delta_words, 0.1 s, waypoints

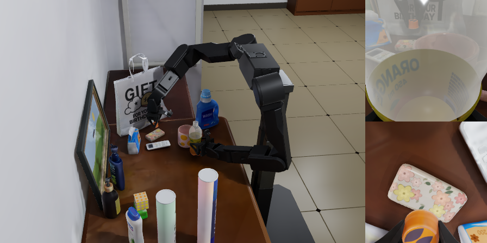R -158 1228 1770, -1 100 1, -31 0 -95, 32. L 69 1235 1609, -72 15 68, 69 0 73, 60. Camera 1312, 0 56 83, 100 0 0

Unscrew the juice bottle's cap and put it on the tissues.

R left 1 down 15 near 9 cw 1 close 32 L right 0 tipaway 0 close 38
